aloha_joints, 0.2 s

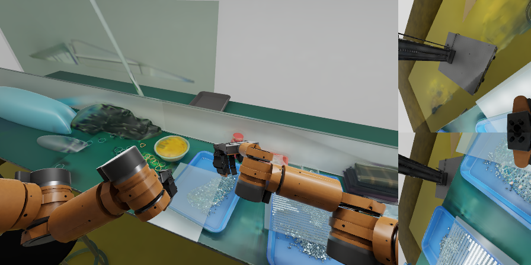R joints 150 -102 40 51 -11 -74 -112, 652 -122 924, -48 12 -87, -70 55 46, 48, tips -95 -75 148, -101 -122 153, -77 -140 151, -37 -91 42, -19 -109 34. L joints -131 -99 -47 93 36 -124 110, 489 149 924, -33 -37 -87, 27 84 -47, 46, tips -95 75 148, -101 122 151, -76 139 150, -37 91 42, -18 109 35. Torso joints 583. Base. Camera 93 2 1553, 81 0 -59, 0 -100 0
[-2.281, -1.736, -0.821, 1.620, 0.632, -2.158, 1.917, 0.31, -0.095, 0.075, 0.148, -0.101, 0.122, 0.151, -0.076, 0.139, 0.150, -0.037, 0.091, 0.042, -0.018, 0.109, 0.035, 2.613, -1.782, 0.701, 0.884, -0.197, -1.297, -1.962, 0.32, -0.095, -0.075, 0.148, -0.101, -0.122, 0.153, -0.077, -0.140, 0.151, -0.037, -0.091, 0.042, -0.019, -0.109, 0.034, 0.583, 0.000, 0.000, 0.000]

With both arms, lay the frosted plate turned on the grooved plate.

[-2.281, -1.736, -0.821, 1.619, 0.632, -2.158, 1.917, 0.30, -0.095, 0.074, 0.149, -0.100, 0.121, 0.151, -0.076, 0.138, 0.149, -0.037, 0.091, 0.042, -0.019, 0.109, 0.034, 2.613, -1.782, 0.701, 0.884, -0.197, -1.297, -1.963, 0.31, -0.095, -0.075, 0.148, -0.101, -0.122, 0.153, -0.077, -0.140, 0.151, -0.038, -0.091, 0.042, -0.019, -0.109, 0.034, 0.583, 0.010, -0.002, 0.014]
